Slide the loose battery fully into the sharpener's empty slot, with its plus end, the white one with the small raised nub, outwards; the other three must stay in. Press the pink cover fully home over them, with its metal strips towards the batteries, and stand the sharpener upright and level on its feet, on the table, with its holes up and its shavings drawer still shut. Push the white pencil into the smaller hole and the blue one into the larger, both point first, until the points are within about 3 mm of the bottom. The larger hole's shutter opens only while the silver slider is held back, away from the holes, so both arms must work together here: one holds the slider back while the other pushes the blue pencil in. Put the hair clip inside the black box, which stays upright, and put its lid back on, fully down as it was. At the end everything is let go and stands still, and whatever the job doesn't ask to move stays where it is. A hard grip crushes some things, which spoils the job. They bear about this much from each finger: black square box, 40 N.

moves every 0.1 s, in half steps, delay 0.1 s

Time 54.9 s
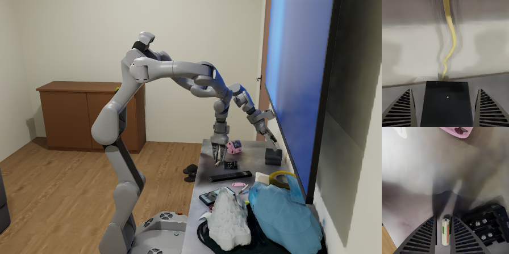C520 R540721702497600494588500452026e513589653 L624698708559580486478500403118e516618778 E500530

hold
hold
hold
hold
hold
hold
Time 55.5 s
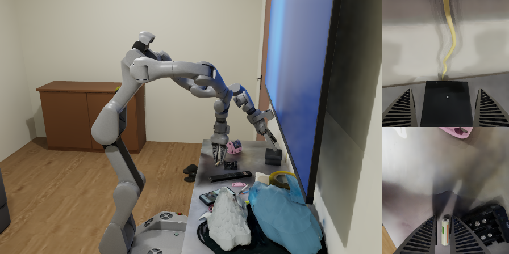C520 R540721702497600494588500452026e513589653 L623698708559580486478500403118e516618778 E500530

R500502498500500500495
R500502496500500500495
R499500494
R499500494
R502500496500500500495
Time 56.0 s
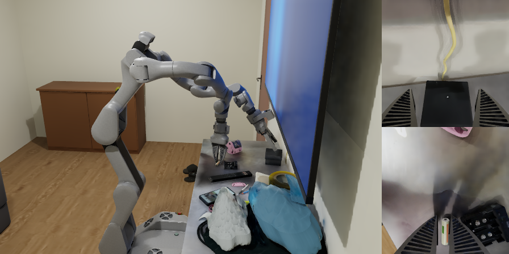C520 R540721702497600494588500452021e513589653 L623698708559580486478500403118e516618778 E500530

R502500498500500500495
R502500498500500500491
R502500496500500500493
R504500496500500500494
R504500498500500500495
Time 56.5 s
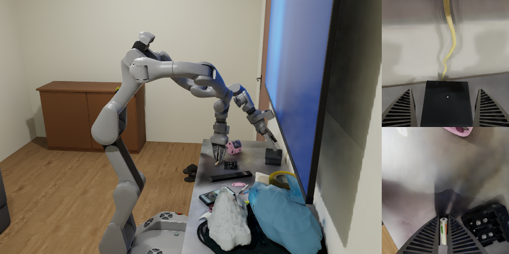C520 R539721702496600494588500452013e513589653 L623698708559580486478500403118e516618778 E500530

R502500498500500500495
R502500498500500500505
hold
hold
hold
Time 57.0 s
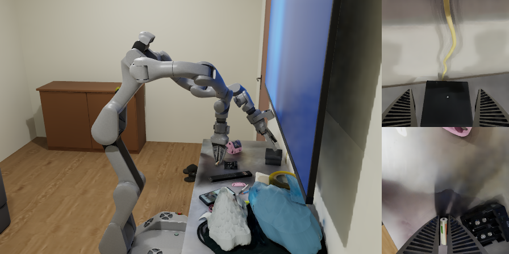C520 R540721702496600494588500452013e512589651 L623698708559580486478500403118e516618778 E500530

R502468498506502495500
R504436498509504493500
R510440503521506486500
R513464505530508481500
R508476501534510478500
R510478497534510478500
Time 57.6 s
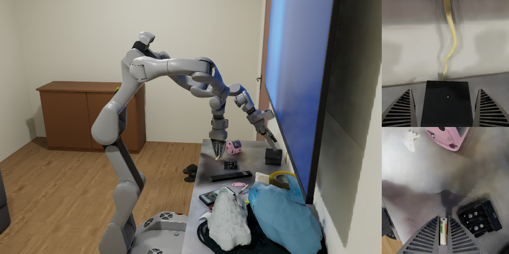C520 R540712702507599509586499450013e508582634 L623698708559580486478500403118e516618778 E500530

R508478497534510478500
R508478497534512480500
R508478499534512480500
R508478499534512480500
R502480500536512480500
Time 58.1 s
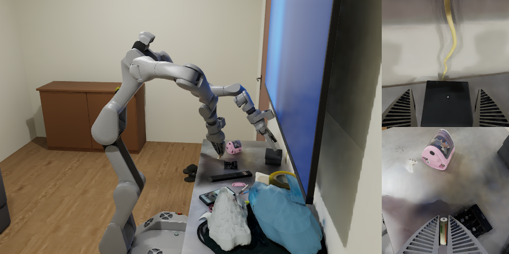C520 R544706701527590535582497443013e490585608 L623698708559580486478500403118e516618778 E500530

R502480500536512480500
R502480498534512482500
R504480498534512482500
R504480496534510480500
R501484494534510480500
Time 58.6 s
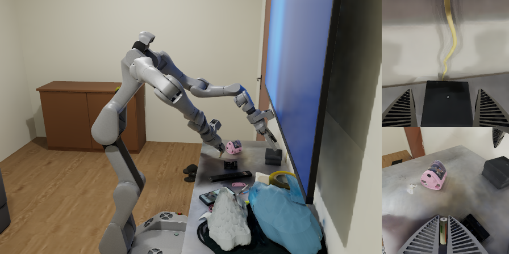C520 R545701701546569556577500437012e467593594 L624698708559580486478500403118e516618778 E500530

R503486492534512480500
R501488494534512482500
R496498496521506492500
R494504499506502497500
hold
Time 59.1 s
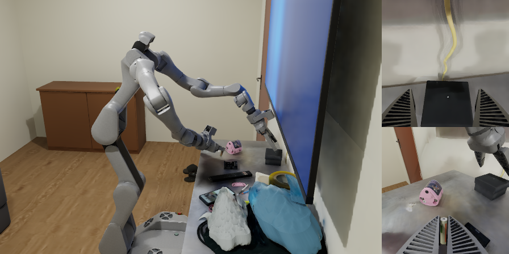C520 R546698700558548566573505432012e455601592 L623698708559580486478500403118e516618778 E500530

R504496500
hold
hold
hold
hold
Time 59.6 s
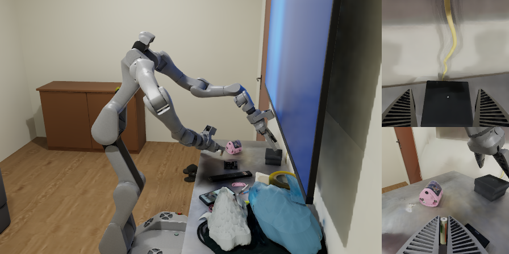C520 R546697700558547566573504432012e455602592 L623698708559580486478500403118e516618778 E500530

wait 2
R504498500504502500500e500506502
R514492501512504495500e496520504
R522482498521506488500e493538509
R515482494527506485500e487550511
R505482487529506485500e481554514
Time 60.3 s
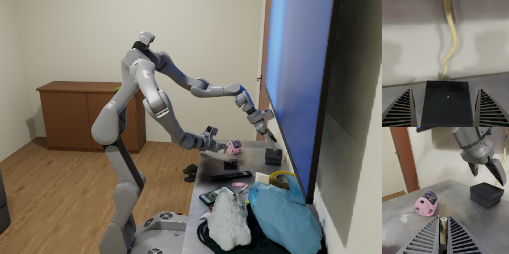C520 R551693699564536568571506430012e454606593 L624698708559580486478500403118e516618778 E500530

R492486485525504485500e479548512
R485494490515502490500e485532510
R486502497506500497500e492514503
R494500503
hold
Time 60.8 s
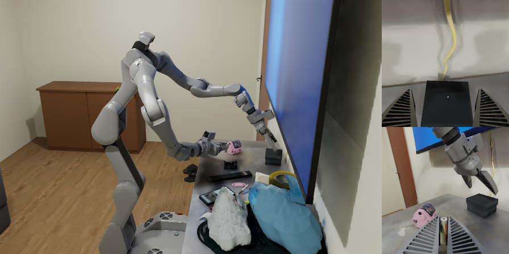C520 R551690696568521570570509429012e451614595 L623698708559580486478500403118e516618778 E500530

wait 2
Le500500504
L500502500498506500500e501496510
L500502498496510500500e504490522
L501504506494512503500e505484532
L501502510492516503500e506476540
L496504519490518505500e507472550
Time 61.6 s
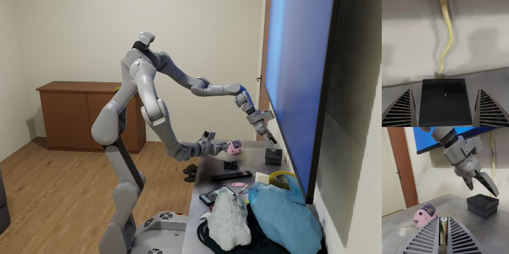C520 R551690697568521570570509429012e451614595 L622699707556580479470496405118e516616782 E500530

L487506528489520507500e504468556
L478506537489520509500e502462562
L467506546487518513500e499460564
L460500556486518516500e495456567
L448498564484516516500e489456570
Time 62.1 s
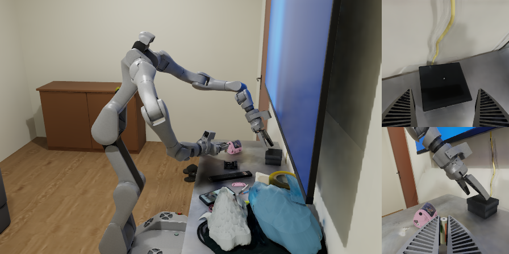C520 R551690697568521570570509429012e451614595 L614702712542581460454481413118e517608796 E500530

L439496569484514518500e485454570
L439486573482510520500e483454566
L439476571480508520500e480456560
L435470569478506520500e476458559
L436466565478502520500e473462553
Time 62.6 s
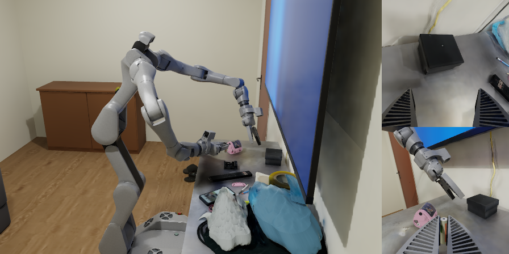C520 R551690697568521570570509429012e451614595 L595701725521578441449457425118e513598811 E500530

L446460560480500518500e473466547
L453460549481500514500e474470541
L460466540485498512500e477476535
L475470531489498507500e483482526
L488480519492498505500e490488515
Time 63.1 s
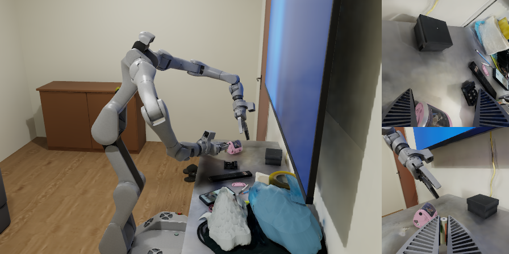C520 R551690697568521570570509429012e451614595 L581693737509570429456439434118e507592821 E500530

L497490508e495494507
L502494502
L502496502
L502496502
L502496502
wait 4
L500502496502502498500e502500500
L495506486506510495500e507498493
L487514473509520489500e515494486
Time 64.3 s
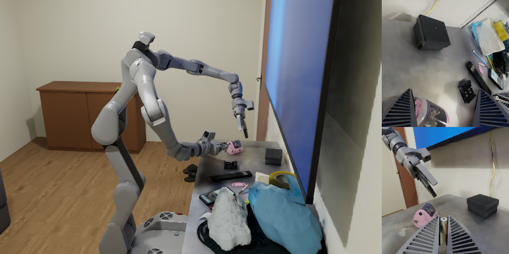C520 R551690697568521570570509429012e451614595 L580691738508569428456438435118e507590822 E500530

L477520456512530485500e522490478
L476516448518538478500e527484471
L476514440519548474500e532480462
L473512438521556472500e538474456
L469512439525564467500e537468450
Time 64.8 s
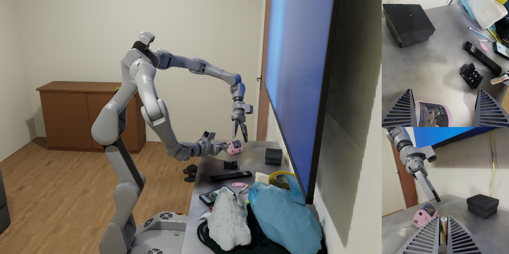C520 R551690697568521570570509429012e451614595 L573698729498579439429456445118e512587815 E500530

L470508445526570463500e537460448
L469504453526574463500e533454446
L472500465528578463500e530450443
L476498478530580463500e526446441
L477496494530582465500e520442442
